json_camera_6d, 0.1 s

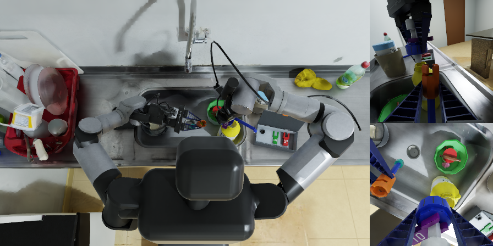R 174 -18 1013, -10 22 97, 86 -48 20, 56. L 66 5 1048, 97 22 -6, -22 96 -17, 28. Camera 1218, 0 -33 -94
{"right": {"position": [0.174, -0.018, 1.013], "rotation": [-0.507, -0.851, 0.140, 0.856, -0.477, 0.200], "gripper": 0.056}, "left": {"position": [0.066, 0.005, 1.048], "rotation": [-0.024, -0.177, -0.984, -0.224, 0.960, -0.167], "gripper": 0.028}}

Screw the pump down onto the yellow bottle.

{"right": {"position": [0.162, -0.018, 1.007], "rotation": [-0.712, -0.701, 0.035, 0.688, -0.687, 0.232], "gripper": 0.015}, "left": {"position": [0.066, 0.005, 1.048], "rotation": [-0.023, -0.177, -0.984, -0.223, 0.960, -0.167], "gripper": 0.000}}
